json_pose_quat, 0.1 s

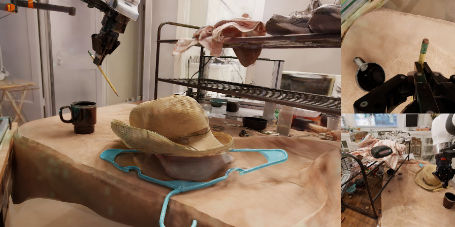R 353 139 216, -31 30 -90, 71 71 -1, 6. Camera 203 -667 240, 46 86 -23, 89 -46 7
{"arm": {"position": [0.353, 0.139, 0.216], "rotation": [0.207, -0.373, -0.901, -0.082], "gripper": 0.006}}

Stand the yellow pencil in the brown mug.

{"arm": {"position": [0.331, 0.115, 0.234], "rotation": [0.266, -0.372, -0.882, -0.114], "gripper": 0.000}}
